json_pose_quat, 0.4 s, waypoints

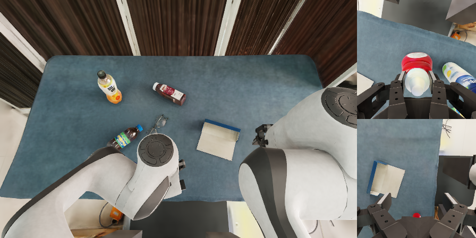R 329 -250 304, -1 -1 -100, -100 -2 1, 85. L 313 18 151, 1 0 -100, -27 96 0, 37. Camera 213 -26 863, 39 0 -92, 1 -100 0
{"right": {"position": [0.329, -0.250, 0.304], "rotation": [0.006, 0.715, -0.699, 0.002], "gripper": 0.085}, "left": {"position": [0.313, 0.018, 0.151], "rotation": [0.004, -0.136, 0.991, 0.000], "gripper": 0.037}}

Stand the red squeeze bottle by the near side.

{"right": {"position": [0.329, -0.304, 0.304]}, "left": {"position": [0.311, 0.018, 0.150], "rotation": [0.000, -0.136, 0.991, 0.000], "gripper": 0.075}}
